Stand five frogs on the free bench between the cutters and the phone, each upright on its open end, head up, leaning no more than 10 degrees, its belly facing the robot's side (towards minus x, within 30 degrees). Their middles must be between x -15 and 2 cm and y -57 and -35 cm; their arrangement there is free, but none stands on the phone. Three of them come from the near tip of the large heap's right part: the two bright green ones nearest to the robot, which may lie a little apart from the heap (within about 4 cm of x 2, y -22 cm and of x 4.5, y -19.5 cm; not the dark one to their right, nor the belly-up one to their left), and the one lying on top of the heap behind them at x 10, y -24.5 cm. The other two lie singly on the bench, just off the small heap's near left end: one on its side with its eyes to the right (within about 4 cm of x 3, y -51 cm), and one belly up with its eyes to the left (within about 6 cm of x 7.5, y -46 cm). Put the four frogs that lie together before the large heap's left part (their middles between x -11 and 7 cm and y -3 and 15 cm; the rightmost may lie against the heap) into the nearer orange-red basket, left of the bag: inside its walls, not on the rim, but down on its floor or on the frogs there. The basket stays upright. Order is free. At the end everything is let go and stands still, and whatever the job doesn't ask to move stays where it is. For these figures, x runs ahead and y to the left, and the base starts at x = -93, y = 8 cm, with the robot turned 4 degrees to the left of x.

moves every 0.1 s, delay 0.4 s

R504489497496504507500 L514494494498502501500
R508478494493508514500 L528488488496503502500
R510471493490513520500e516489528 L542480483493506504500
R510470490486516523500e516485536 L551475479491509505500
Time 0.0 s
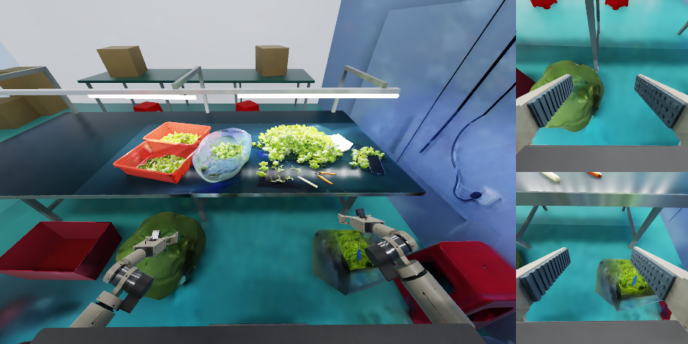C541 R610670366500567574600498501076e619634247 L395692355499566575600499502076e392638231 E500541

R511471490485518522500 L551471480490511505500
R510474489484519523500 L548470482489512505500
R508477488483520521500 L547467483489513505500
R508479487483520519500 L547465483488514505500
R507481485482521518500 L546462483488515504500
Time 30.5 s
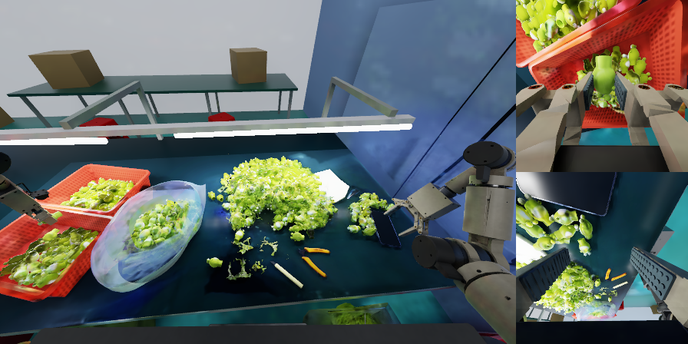C541 R623640332463593499502500400076e630606289 L317628332480597511586523454025e332583268 E500541

L466536481500496500500
L483536489
L493529495
L498522498
L500511499
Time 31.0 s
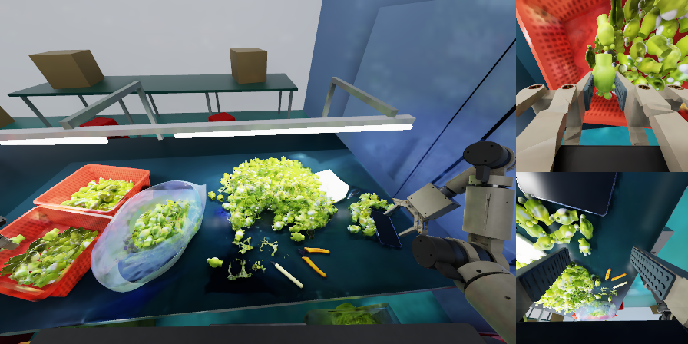C541 R623640333463593499502500400076e630606290 L288643317477597512590526465025e327589252 E500541

L501503499
hold
hold
hold
L500500501501500500519
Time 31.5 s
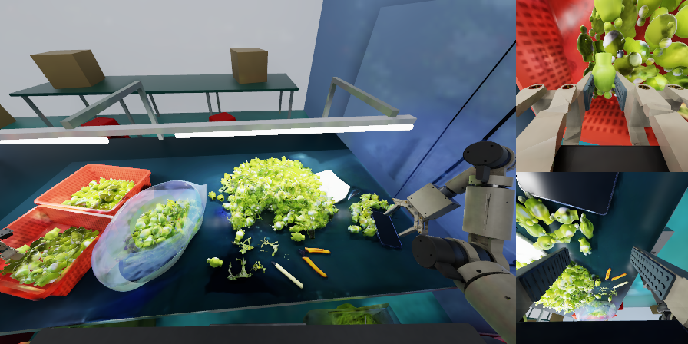C541 R623640333463593499502500400076e630606289 L285654315477597511590526466025e329594250 E500541

L500500501501500500519
L500500500500500500514
hold
hold
hold
hold
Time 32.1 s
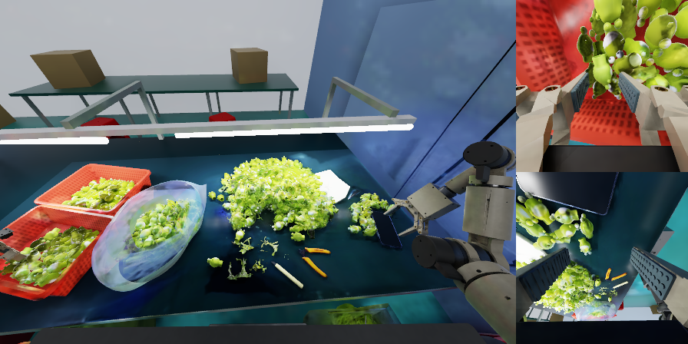C541 R623640333463593499502500400076e630606289 L285654315477597512590526466043e329594249 E500541

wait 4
L502481501
L505462503
L520456512500502500500
L535457520499505500500
L545466525498507500500
L550475528498508500500
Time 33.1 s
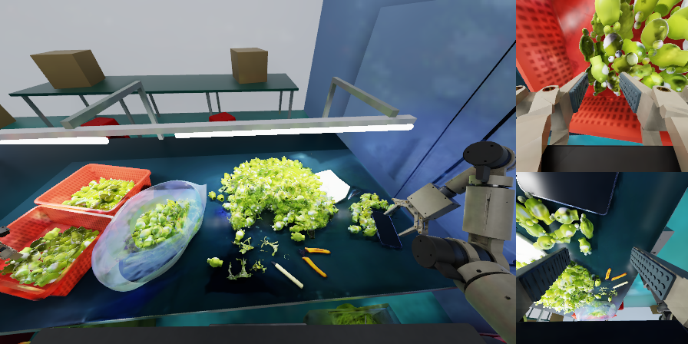C541 R623640333463593499502500400076e630606289 L286649315477597512590526466043e328592251 E500541

L553480529498509499500
L554481529498510499500
L557480531497512499500
L560479532497513499500
L560481529497513499500
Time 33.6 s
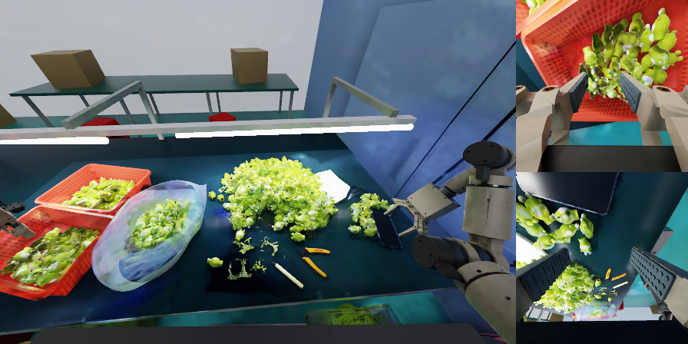C541 R623640332463593499502500400076e630605289 L308631326479597510586524455043e329583262 E500541

L559484525497513499500
L560489518497514498500
L562493513497514498500
L563497506497514498500
L563501501497514498500
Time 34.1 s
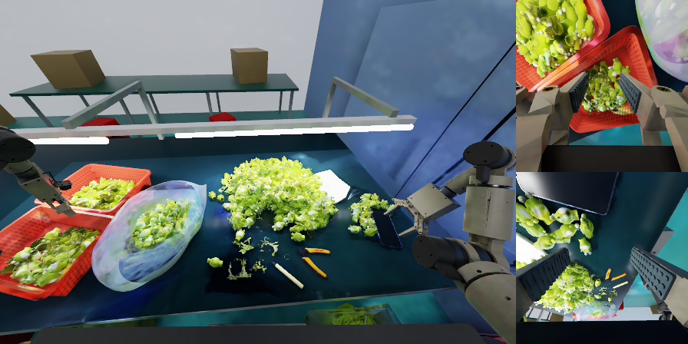C541 R623640332463593499502500400076e630605289 L339622341483598508573518435043e340578282 E500541

L563504498497515498500
L564504497497515498500
L566504496498515498500
L569505496498516498500
L567505496497515498500
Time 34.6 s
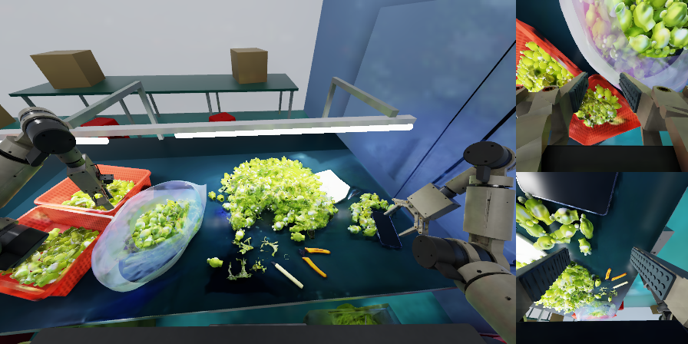C541 R623640332463593499502500400076e630605289 L373620345488599506554511416043e356577296 E500541

L564504496497514498500
L563506494498514498500
L562507493498514498500
L559513486498513498500
L556519480499512498500
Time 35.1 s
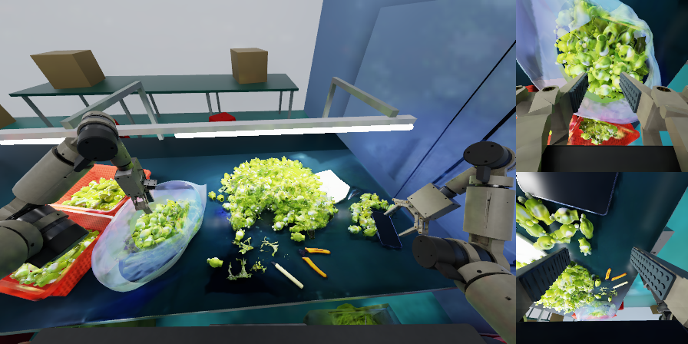C541 R623640332463593499502500400076e630605289 L408623343493600503528505404043e376580304 E500541

L550529471499511498500
L544536464499511498500
L537539461498510499500e526542482
L532539460498508499500e526545478
L527533465499506498500
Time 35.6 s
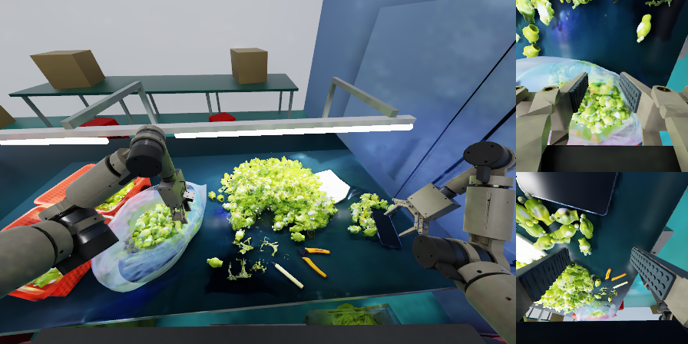C541 R623640332463593499502500400076e630606289 L440631335497600502504502400043e395584306 E500541

L521526473500504499500
L515519481
L510513486e516519484
L505506493e513514488
L503502496
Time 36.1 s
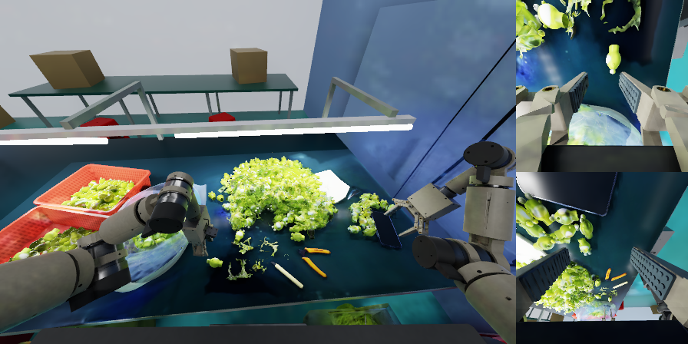C541 R623640332463593499502500400076e630606289 L459651316500600500488500401043e407602297 E500541

hold
hold
L500509500
L499518500
L498521499
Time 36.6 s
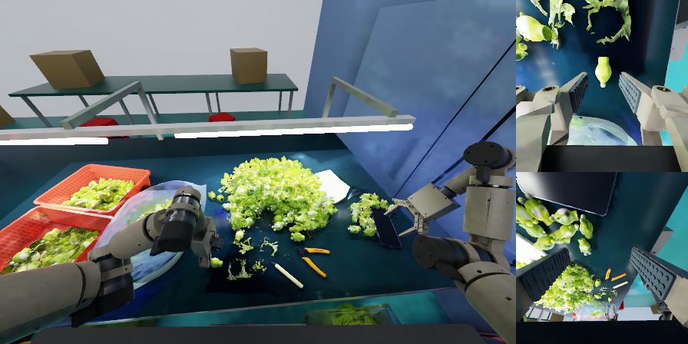C541 R623640332463593499502500400076e630606289 L461654312500600500488500401043e410608293 E500541

L499520499e505517484
L499517500e509518482
L501515498
L500511499
L500507499
L500503500e507506492
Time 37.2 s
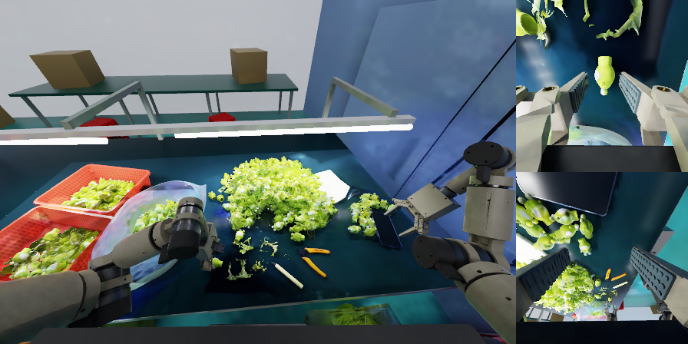C541 R623640332463593499502500400076e630606289 L461663312500600501488501401043e410613289 E500541

Le507505493
hold
hold
hold
L500500500500500500477
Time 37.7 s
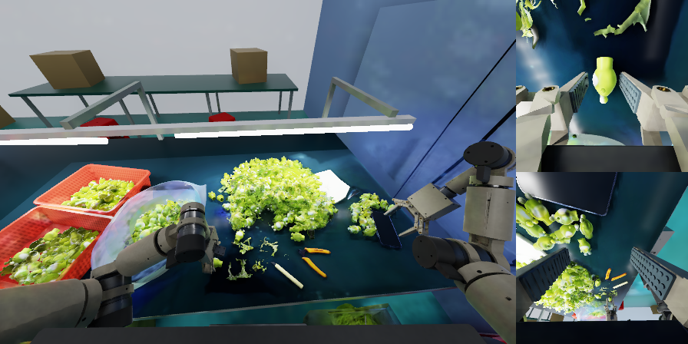C541 R623640332463593499502500400076e630606289 L461667312500600500488500401043e411617285 E500541

L500500500500500500477
L500500500500500500484
hold
hold
hold
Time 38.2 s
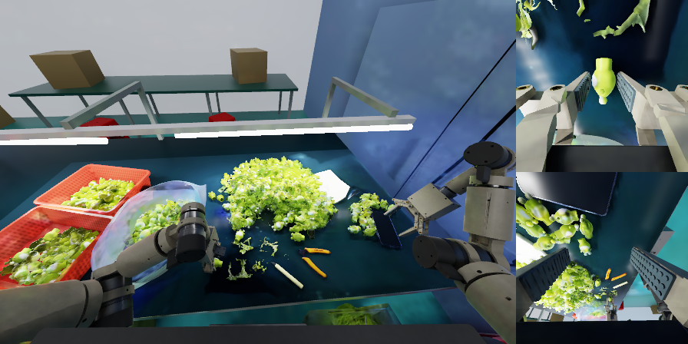C541 R623640332463593499502500400076e630606289 L461667312500600500488500401030e412617284 E500541

L500500500500500500506
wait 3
L499482501
L499464501
L494451511500498500500
L487444520501496501500
L479449531502494501500
L473456539502493501500e480459531
L466462541502492502500e470457531
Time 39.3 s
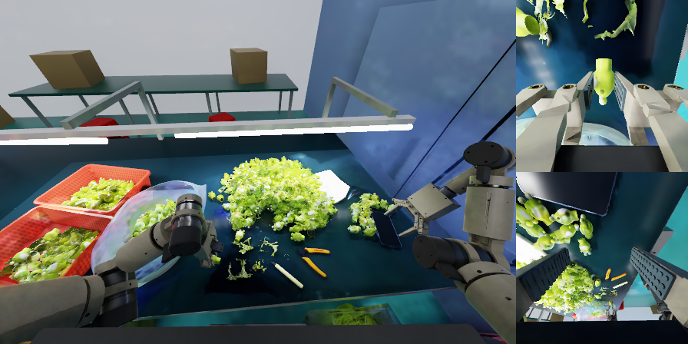C541 R623640332463593499502500400076e630606289 L460657313499600499488499401024e413613288 E500541

L459465543502490503500
L453472536502490502500
L448476529502490502500
L442483520502490502500e456482507
L438488513503490502500e449487503
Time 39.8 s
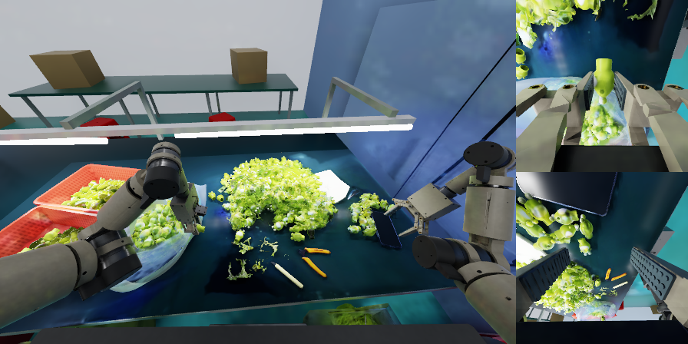C541 R623640332463593499502500400076e630606289 L445633331496600501501501400024e407595301 E500541

L434491509503489503500
L435493506503488503500
L435494504503488503500
L435495504503489502500e450489488
L438495504503489502500e450486486
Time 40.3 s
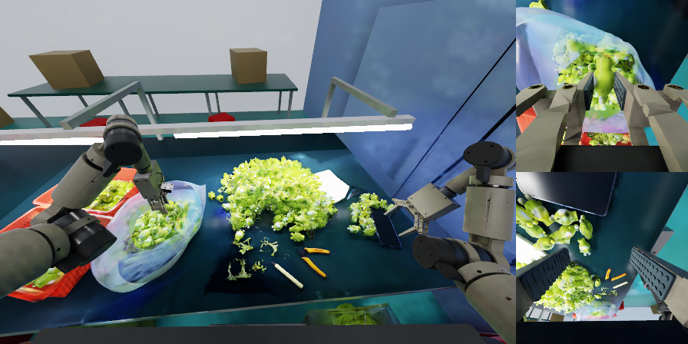C541 R623640332463593499502500400076e630606289 L415624342492600504519506402024e386585305 E500541

L438494504503489503500
L438495503503489502500
L436496503503489502500
L435501500503489502500
L435505496503489502500e465494474
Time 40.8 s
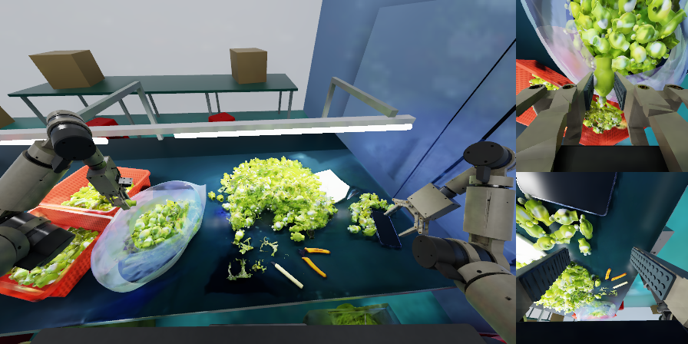C541 R623640332463593499502500400076e630606289 L381621345486599507539512409024e363582298 E500541

L436512490503490502500e465499470
L438518485502491502500
L442524482502492502500
L444528480502492502500
L448535479502493501500
